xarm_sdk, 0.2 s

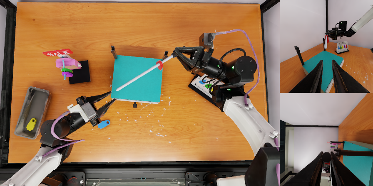R 474 -134 215, 41 91 0, -1 0 -100, 15. L 330 83 188, 55 -83 0, -83 -55 0, 20. Camera 298 -3 755, 8 -2 -100, 0 -100 2
right.set_servo_cartesian([474.2, -134.0, 214.9, -90.2, 0.7, -24.4])
right.set_gripper_position(139)
left.set_servo_cartesian([329.9, 83.3, 187.8, -19.3, -89.7, 142.9])
left.set_gripper_position(195)

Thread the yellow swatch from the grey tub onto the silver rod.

right.set_servo_cartesian([474.0, -133.7, 214.8, -90.3, 0.7, -24.3])
right.set_gripper_position(0)
left.set_servo_cartesian([329.9, 85.7, 185.5, -182.9, -89.5, -52.8])
left.set_gripper_position(208)
